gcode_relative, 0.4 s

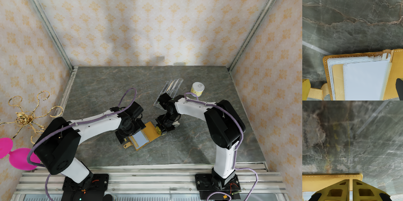R 239 -38 15, -26 38 -89, -83 -55 1, 0. L 227 98 30, 11 -16 -98, 55 -81 19, 91. Camera -100 21 829, 56 -2 -83, 0 -100 2

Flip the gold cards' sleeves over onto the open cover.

T2 G91 G1 X0.2 Y0.6 Z0.0 A0.1 B0.1 C0.0 S92.4
